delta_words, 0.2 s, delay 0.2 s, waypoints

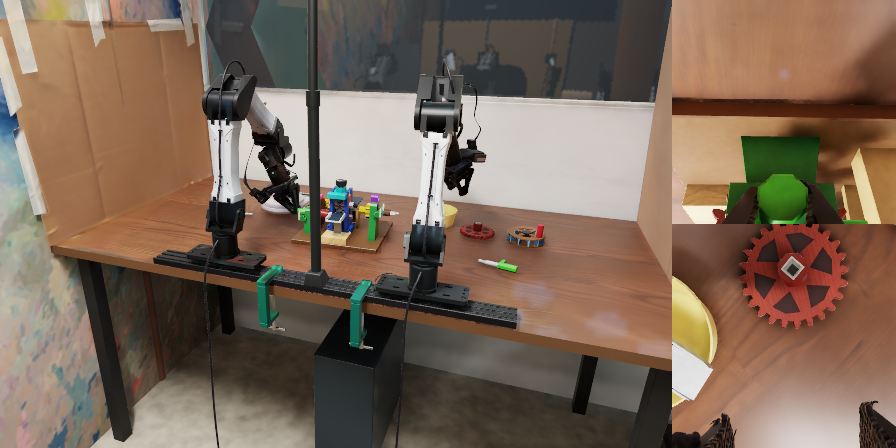R 348 417 1360, 31 93 20, 42 5 -90, 47. L -123 497 1404, 39 91 -9, 26 -2 97, 17. Camera 575, 0 36 93, 100 0 0

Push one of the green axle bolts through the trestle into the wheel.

R right 40 down 30 away 20 tipnear 3 ccw 2 tipleft 3 open 1 L right 0 tipaway 0 close 17
